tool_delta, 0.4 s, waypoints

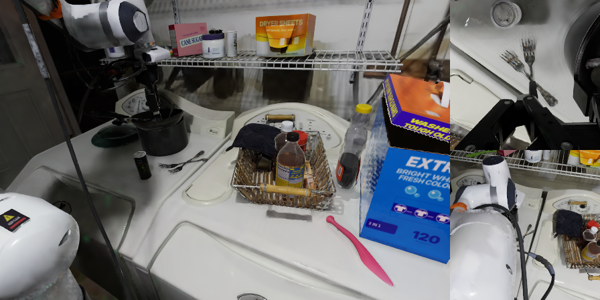R -236 284 724, 5 100 -3, -22 4 98, 42. Camera 463, -3 51 86, 100 6 0

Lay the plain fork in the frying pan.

R467435611495503437499
